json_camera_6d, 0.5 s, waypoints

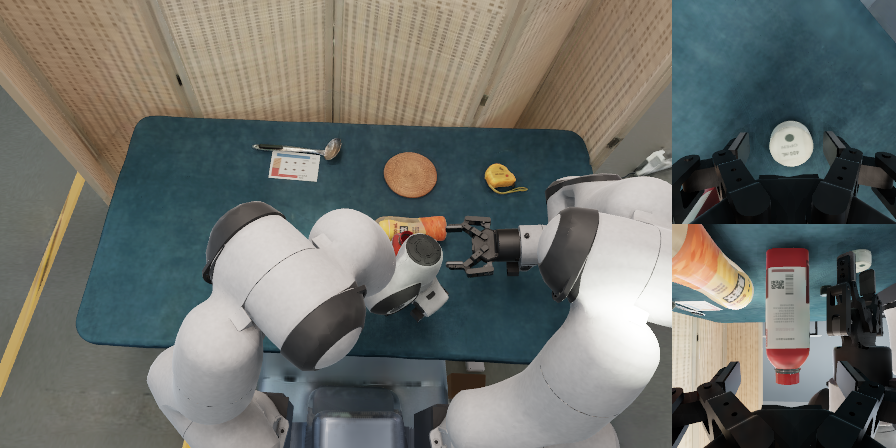R 266 53 1075, -96 4 28, -10 89 -45, 85. L 162 193 1146, -1 44 90, -77 57 -29, 66. Camera 1135, 1 -45 -89
{"right": {"position": [0.266, 0.053, 1.075], "rotation": [0.269, 0.462, 0.845, -0.100, 0.886, -0.453], "gripper": 0.085}, "left": {"position": [0.162, 0.193, 1.146], "rotation": [0.635, 0.694, -0.338, -0.772, 0.566, -0.288], "gripper": 0.066}}

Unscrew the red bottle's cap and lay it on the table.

{"right": {"position": [0.265, 0.053, 1.075], "rotation": [0.269, 0.462, 0.845, -0.100, 0.886, -0.453], "gripper": 0.085}, "left": {"position": [0.162, 0.185, 1.119], "rotation": [0.634, 0.695, -0.339, -0.773, 0.565, -0.289], "gripper": 0.066}}
